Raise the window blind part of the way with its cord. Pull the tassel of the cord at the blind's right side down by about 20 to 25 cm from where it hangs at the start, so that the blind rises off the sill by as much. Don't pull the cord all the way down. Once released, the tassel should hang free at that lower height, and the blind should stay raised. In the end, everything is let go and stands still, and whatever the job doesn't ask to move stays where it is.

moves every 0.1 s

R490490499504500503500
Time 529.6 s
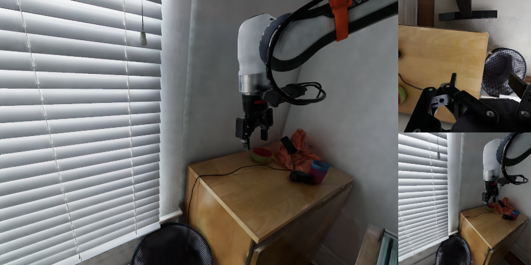C520 R547558373521598499422516440089e630459309

R480481499507500506500
R463464498513500511500
R452451497518500514500
R446443497521500516500
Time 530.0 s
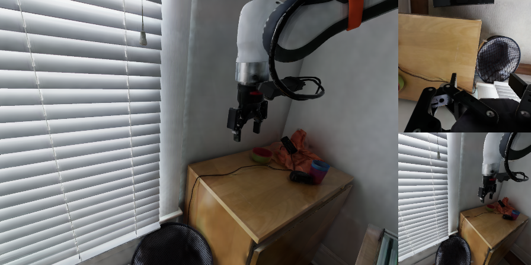C520 R538552372513599507421514441089e631459307

R445440498522500517500
R445441500522500517500
R445442502521500517500
R444443504521500517500
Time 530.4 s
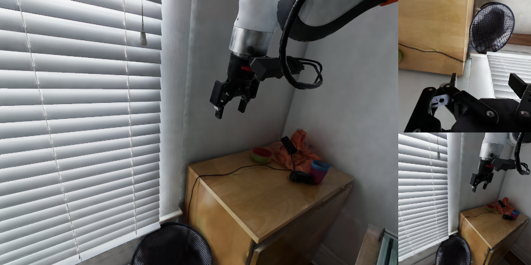C520 R519533371493595531419512443089e633459302

R443444505521500517500
R441444506521500517500
R440445507520500517500
R438446510520500517500
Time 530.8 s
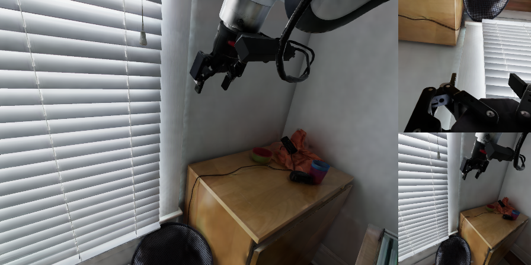C520 R503517371477583550418511445089e632459301

R436447514520500517500
R433449518519500518500
R431450520518500518500
R430451523518499518500
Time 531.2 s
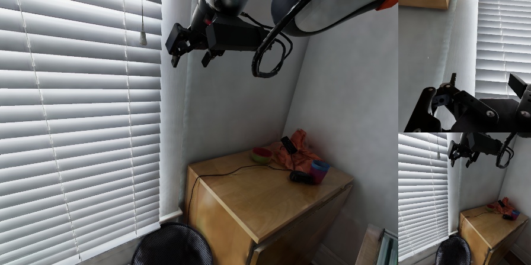C520 R486502374464565567416509446089e626460305

R429452526518499518500
R435459528515498517500
R441466529513498515500
R448472528511498514500
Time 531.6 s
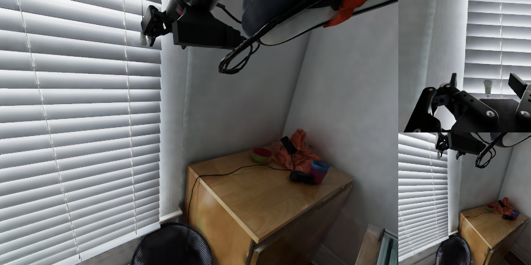C520 R471491382455546577415506447089e617461314

R459478522508499511500
R465483519506499509500
R470486517506498508500
R473488516506499507500
